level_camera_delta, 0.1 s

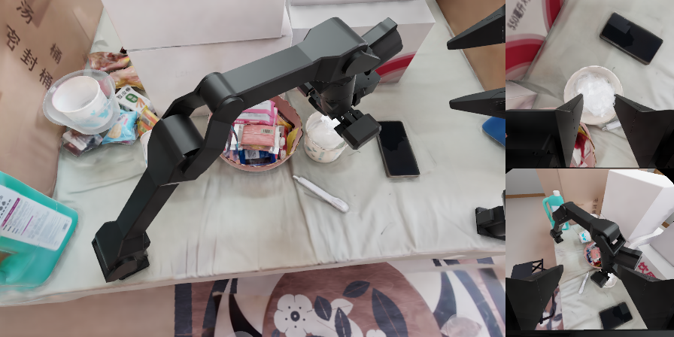R 233 233 231, -75 62 21, 26 -1 97, 86. L 181 506 354, 26 95 17, 54 0 -84, 39. Camera 619, 0 90 43, 100 0 0

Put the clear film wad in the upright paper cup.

R500500500500500500500 L500500500500500500495
